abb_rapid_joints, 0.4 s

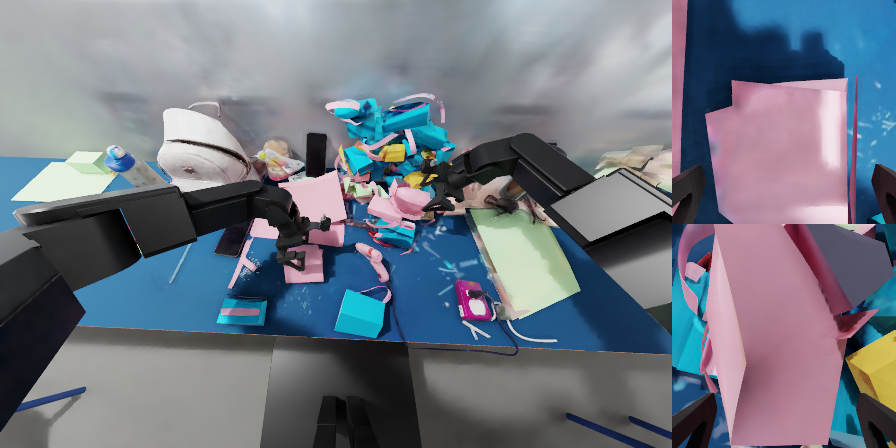R joints -45 37 46 -62 -28 69 35, 593 -232 117, 10 46 -88, 99 -11 6, 84. L joints 49 -32 -84 74 65 -46 -63, 441 117 49, -35 -25 -90, -93 -1 36, 98. Torso joints 38. Base. Camera 218 26 602, 50 0 -87, 1 -100 0
T_ROB_R: MoveAbsJ [-44.9,37.0,46.1,-61.6,-27.7,68.6,35.4], vmax, fine, tool0;
T_ROB_R: g_MoveTo 83.8;
T_ROB_L: MoveAbsJ [48.7,-31.5,-84.1,74.2,65.3,-45.7,-62.7], vmax, fine, tool0;
T_ROB_L: g_MoveTo 98.3;
Set_torso [38.0];
Set_base [0.0,0.0,0.0];

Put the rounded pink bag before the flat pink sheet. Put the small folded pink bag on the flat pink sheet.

T_ROB_R: MoveAbsJ [-44.5,36.5,46.1,-61.0,-27.4,68.4,34.8], vmax, fine, tool0;
T_ROB_R: g_MoveTo 74.2;
T_ROB_L: MoveAbsJ [48.1,-31.2,-84.2,73.8,65.2,-45.4,-62.3], vmax, fine, tool0;
T_ROB_L: g_MoveTo 89.2;
